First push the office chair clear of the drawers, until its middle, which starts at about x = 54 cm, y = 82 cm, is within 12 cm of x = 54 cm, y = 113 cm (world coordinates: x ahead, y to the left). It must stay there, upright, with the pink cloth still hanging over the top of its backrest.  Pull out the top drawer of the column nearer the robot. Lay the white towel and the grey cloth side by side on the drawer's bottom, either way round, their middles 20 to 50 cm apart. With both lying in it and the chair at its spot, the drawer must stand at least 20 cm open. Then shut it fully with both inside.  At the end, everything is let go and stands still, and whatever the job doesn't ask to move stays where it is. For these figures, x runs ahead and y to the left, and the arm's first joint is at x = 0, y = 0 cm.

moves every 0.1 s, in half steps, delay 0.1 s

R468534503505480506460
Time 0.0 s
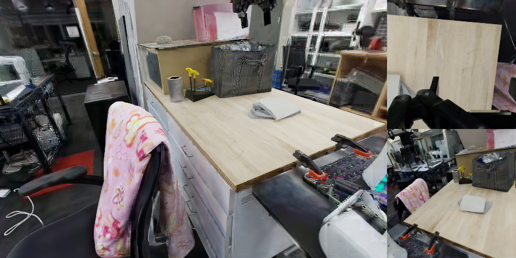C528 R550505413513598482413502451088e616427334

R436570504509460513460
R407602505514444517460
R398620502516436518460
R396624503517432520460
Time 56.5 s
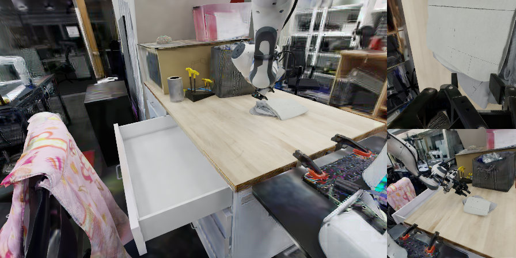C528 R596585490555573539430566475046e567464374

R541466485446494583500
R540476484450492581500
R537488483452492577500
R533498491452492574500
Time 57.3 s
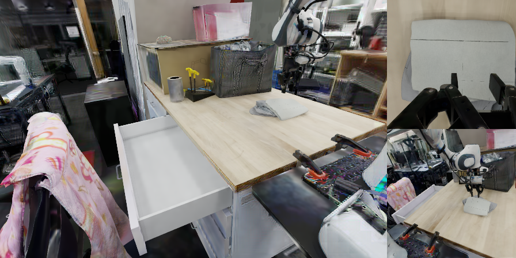C528 R614582488499600500408499461046e611449390

R465504503497496510500
R475502503497496510500
R489498505499498506500
R498498504
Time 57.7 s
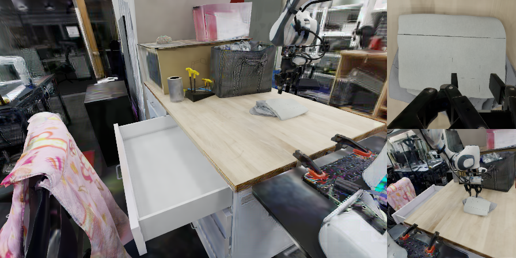C528 R610582488496600499409495459046e611450390

hold
hold
hold
hold
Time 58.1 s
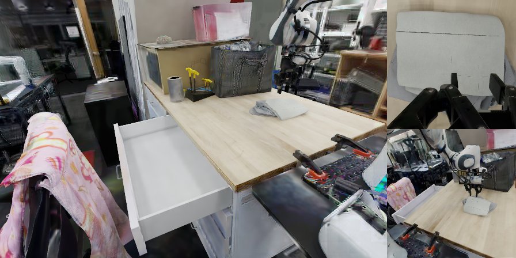C528 R610582488495600499409495459046e611450391

hold
hold
hold
R500526503505502511522
R501554509512504521522
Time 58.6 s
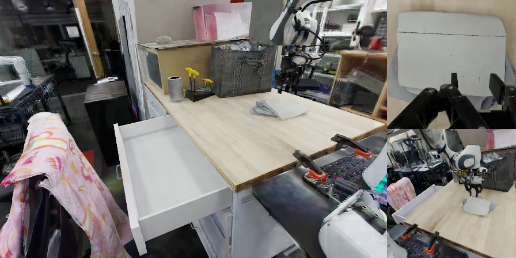C528 R610582488494600499409494459048e612451391

R504570509513504518518
R509578506510502510509
R506556501507500503500
R498530501
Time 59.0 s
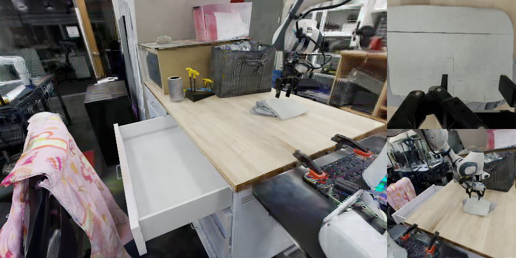C528 R610591489485599502409487460068e614454395

R495508504
R497496507
R502494506
R501496502
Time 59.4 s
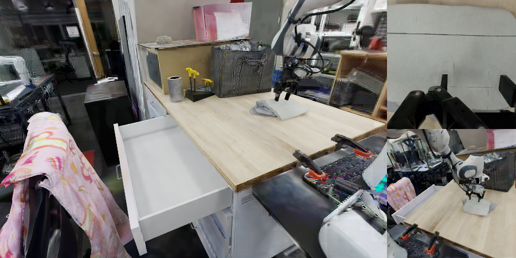C528 R609594489485599503409487459068e615456396

hold
R501498494
R500498493
R500498493
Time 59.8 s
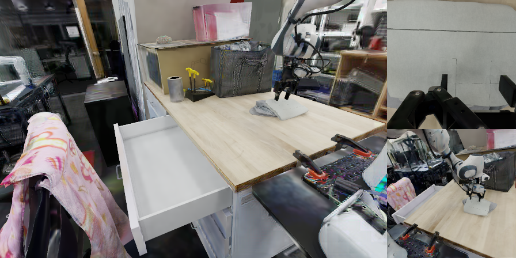C528 R610594490485599504409488459068e615456396

R500498493
R500498493
R499496496
R499498498
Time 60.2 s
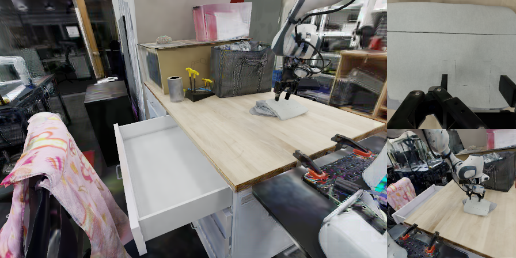C528 R610594490485599504409488459068e615455396

hold
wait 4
R498514501
R497526502
R495538504
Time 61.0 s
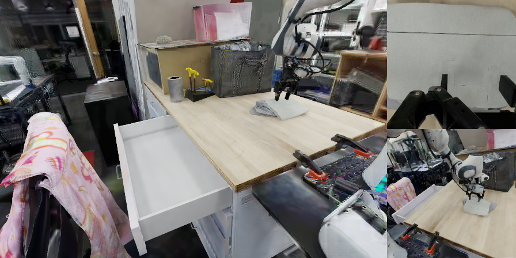C528 R609594489485599504409488459068e615455396

R495548506
R495556511
R495558514
R496546515
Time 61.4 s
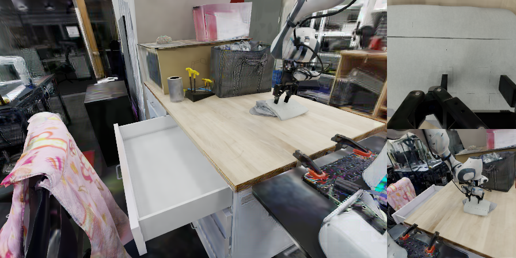C528 R609598488485599504409488459068e614457397

R496532515
R496528515
R496526515
R496526515
R496526515
R498526514
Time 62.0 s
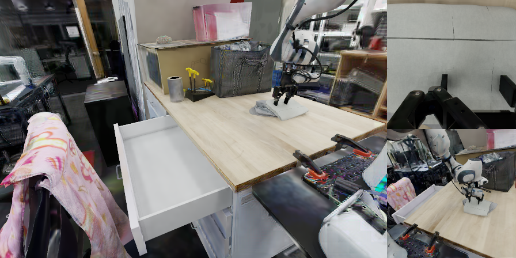C528 R609600488486599505409489459069e614458398

R498524514
R498530514499500498500
R495538514500500497500
R495538514
R497536512
R497534512
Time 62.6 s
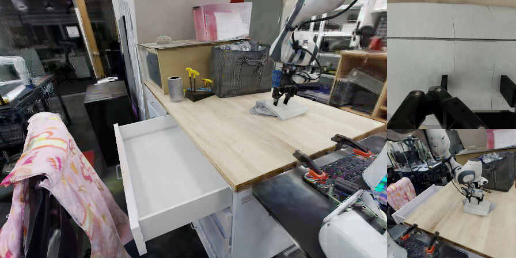C528 R608601489486599505409489459069e614458398

R498534511
R498532511
R498532511
R498532511
R498532511
R498532511499502498460
R498532511499502498460
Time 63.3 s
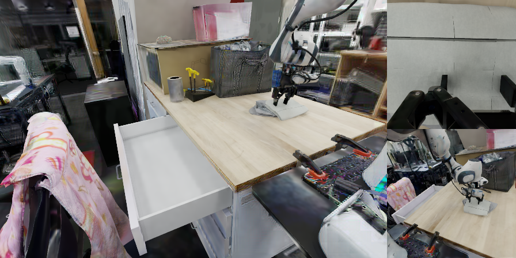C528 R608601489486599505409489459067e614459398

R497534510498502497460
R498536504498502497460
R498538501496502498460
R498538501496502498460
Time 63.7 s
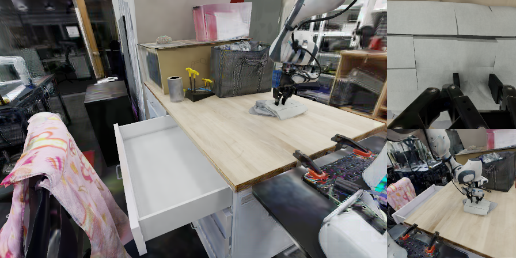C528 R608600490486599506409490459042e614459398

R498538501496502498460
R498538501496502498460
R498538501
R498538501
R498538501
R498538501
R498538501
R498538501
R498538501
R498538501
R498538501
R498538501
R498538501
R498538501
R500524503
R500510503
R501498504
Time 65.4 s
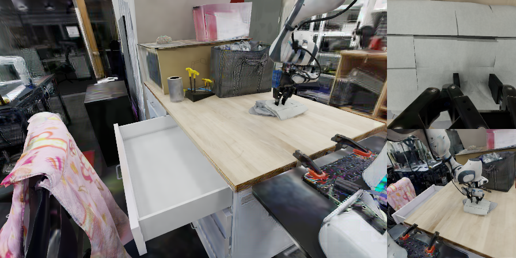C528 R608600490486599506409490459042e614459398

R501484504
R502462503
R504440502
R503418500
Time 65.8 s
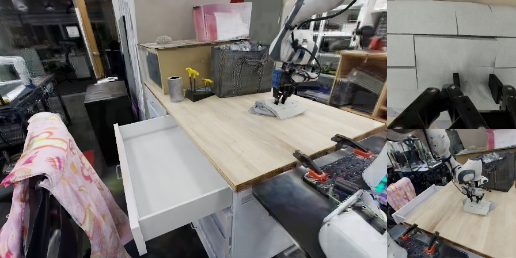C528 R608598491486599506409490459042e613458398

R504402499
R506392495
R509390491495502496490
R511420487494502495463
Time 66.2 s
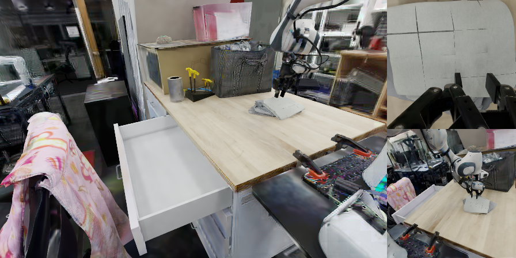C528 R607587492485599507410489459034e613453394

R500500500500500500470
R500500500500500500477
R500512497500500500481
R503504500500500500492
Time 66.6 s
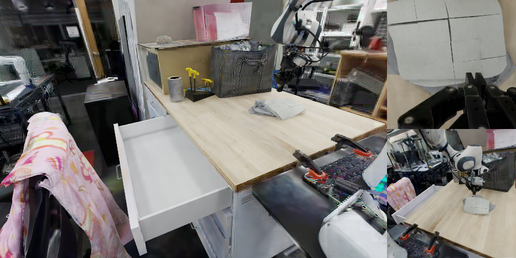C528 R606581493484599507410489459004e613450391

R504498502
R504498502
R504498502
R504498502
R538506515494500502500
R572516525491500504500
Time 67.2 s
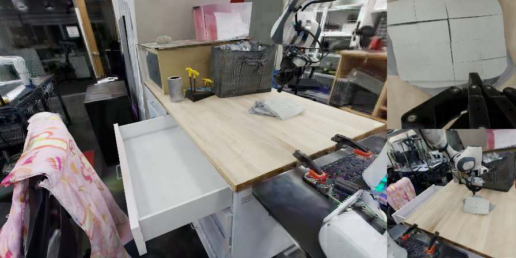C528 R607582493484599507410489459000e614451392

R602524535485500506500
R617532546481500508500
R619536552480500510500
R615540557479498508500
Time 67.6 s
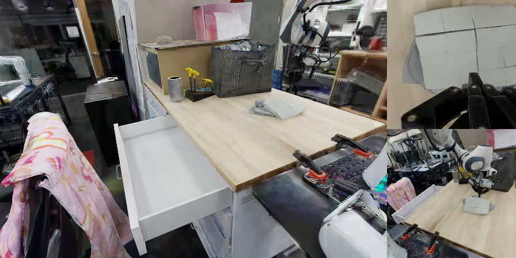C528 R620584495482598502410484460000e619455395

R600550554480498507500
R588558550482498506500
R557570538488498504500
R531578527491498501500
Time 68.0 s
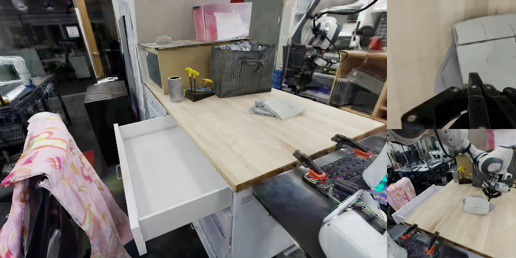C528 R636590501478597494410478461000e626465403

R510560517493498500500
R499536513494498502500
R497512512
R498498511
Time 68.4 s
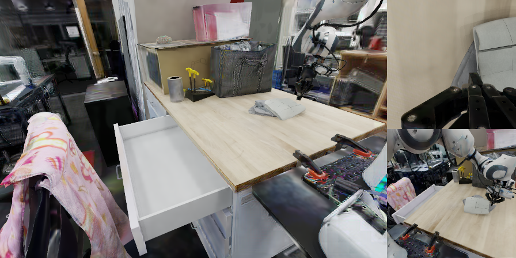C528 R639599502478597492411476462000e629473407

R497494507
R498496504
hold
R503504500
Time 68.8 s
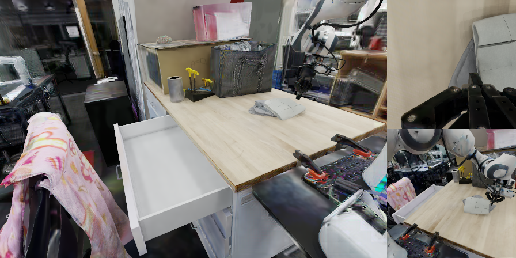C528 R638598503477597492411475461000e629474408

R504506499
R506504498
R506502498
R504498499
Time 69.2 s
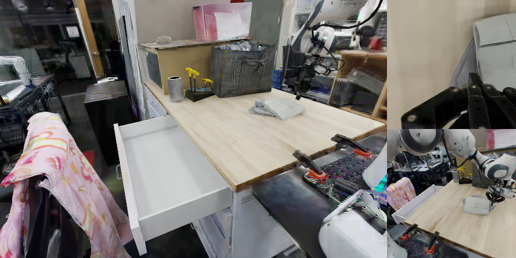C528 R638599503477597491411475461000e629475408

hold
hold
hold
hold
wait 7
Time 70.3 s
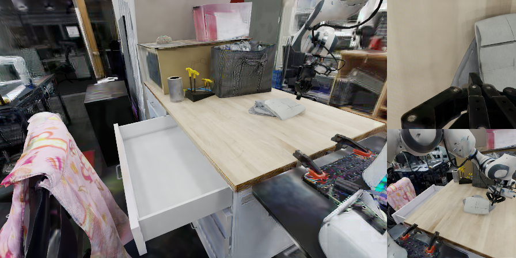C528 R639599503477597491411475462000e629476409

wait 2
R496510498
R493524497
R490536497
R488546497
R484554499
R485556503
R489544508
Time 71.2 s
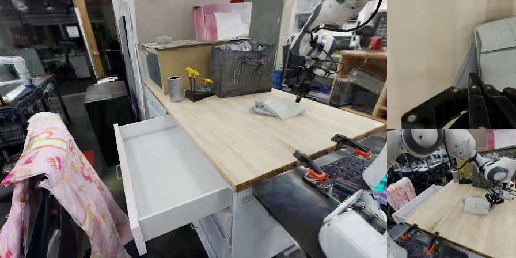C528 R638603502477597489411474462000e628477409

R491530511
R495518514
R495514514
R497514512
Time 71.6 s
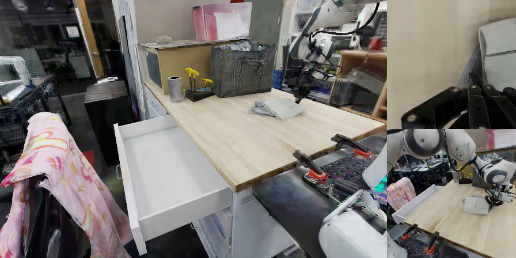C528 R637606502477597489411475462000e628479410

R497512510
R499512506
R498510504
R500510503
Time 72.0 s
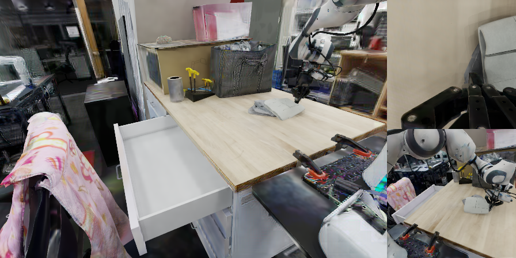C528 R636606503477597490411475462000e628479410

R500510503
R492510499500500503540
R484512494498500504540
R485512493498500504540
